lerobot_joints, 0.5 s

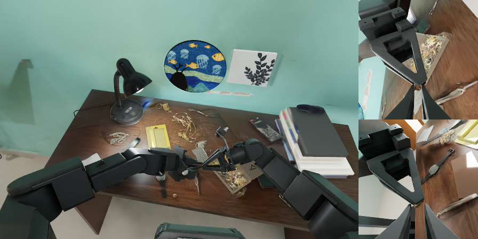R joints -47 26 65 -52 -108 54 64, 448 -55 100, -25 90 -36, 70 -8 -71, 18. L joints 47 -28 -71 87 -6 -27 3, 449 -31 104, 27 -85 -44, -69 15 -71, 10. Camera 35 25 811, 65 2 -76, 7 -100 3
{"right_j1.pos": -47.1, "right_j2.pos": 25.6, "right_j3.pos": 65.4, "right_j4.pos": -52.5, "right_j5.pos": -107.9, "right_j6.pos": 54.0, "right_j7.pos": 63.7, "right_grip.pos": 18, "left_j1.pos": 46.7, "left_j2.pos": -27.8, "left_j3.pos": -70.8, "left_j4.pos": 86.6, "left_j5.pos": -5.6, "left_j6.pos": -27.1, "left_j7.pos": 3.4, "left_grip.pos": 10}

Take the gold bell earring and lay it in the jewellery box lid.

{"right_j1.pos": -47.4, "right_j2.pos": 25.2, "right_j3.pos": 65.5, "right_j4.pos": -52.3, "right_j5.pos": -108.4, "right_j6.pos": 53.8, "right_j7.pos": 64.1, "right_grip.pos": 13, "left_j1.pos": 46.7, "left_j2.pos": -27.8, "left_j3.pos": -70.8, "left_j4.pos": 86.6, "left_j5.pos": -5.6, "left_j6.pos": -27.1, "left_j7.pos": 3.4, "left_grip.pos": 7}
